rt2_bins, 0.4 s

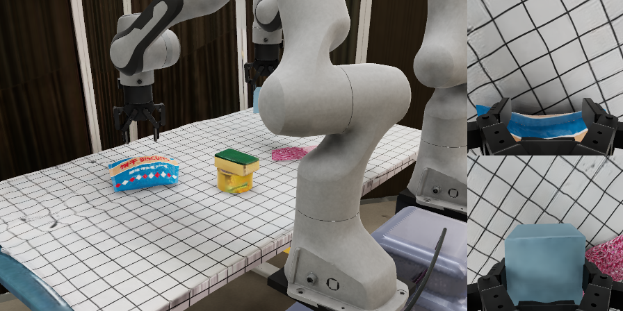R 567 -246 168, -1 0 -100, -82 -57 0, 63. L 663 167 95, 0 0 -100, -47 -88 0, 70. Camera -432 933 549, 65 -67 -36, -72 -70 0

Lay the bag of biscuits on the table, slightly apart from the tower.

0 109 164 129 127 127 111 187 128 128 90 128 128 128 44
